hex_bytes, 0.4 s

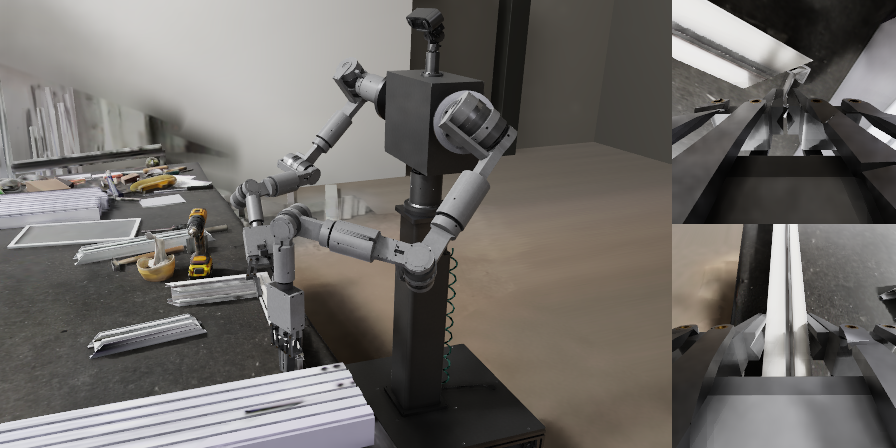R -200 809 1640, 19 71 -68, -96 -1 -28, 38. L -116 817 1264, 0 100 0, 66 0 -75, 3. Base. Camera 864, 0 34 94, 100 0 0

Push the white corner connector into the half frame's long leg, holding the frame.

800800800800800800FFF8167CE801800800800FFF800800800
